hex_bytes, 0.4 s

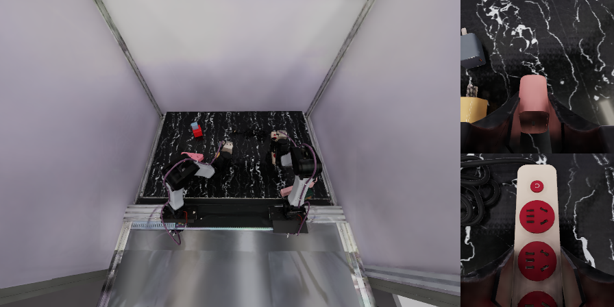R 296 944 620, 7 42 91, 100 0 -8, 46. L -26 923 529, 25 42 87, 96 0 -27, 27. Camera 964, -1 86 50, 100 2 0

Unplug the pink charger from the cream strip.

82387087C800800800F9E7FC7FD7FF7FE8077FAFFF
